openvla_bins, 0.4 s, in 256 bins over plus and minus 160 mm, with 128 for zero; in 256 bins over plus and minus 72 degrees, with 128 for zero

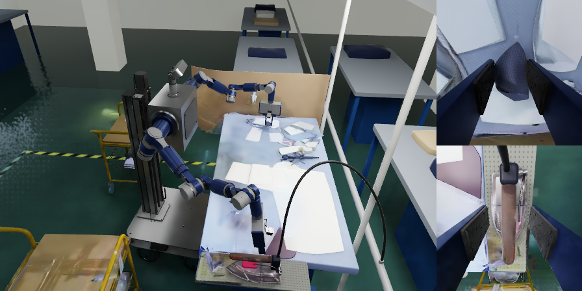R 180 414 1355, 18 82 54, -10 56 -82, 47. L 367 -158 2394, 1 83 56, -97 -14 21, 36. Base. Head 6 52. Camera 1284, 0 -83 -56

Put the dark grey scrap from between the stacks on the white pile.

128 128 128 128 128 128 138 139 119 147 128 127 129 0 128 128 128 128 128
